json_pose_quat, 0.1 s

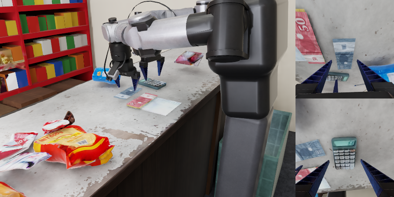R 458 -190 48, 0 0 -100, -15 -99 0, 103. L 494 -15 34, 2 -18 -98, 100 7 1, 84. Camera -203 936 470, 48 -79 -39, -85 -52 1
{"right": {"position": [0.458, -0.190, 0.048], "rotation": [0.000, 0.997, -0.075, -0.002], "gripper": 0.103}, "left": {"position": [0.494, -0.015, 0.034], "rotation": [0.069, 0.678, 0.729, -0.060], "gripper": 0.084}}

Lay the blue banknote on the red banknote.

{"right": {"rotation": [0.000, 0.997, -0.076, -0.002]}, "left": {"position": [0.496, -0.017, 0.035], "rotation": [0.071, 0.678, 0.729, -0.062]}}
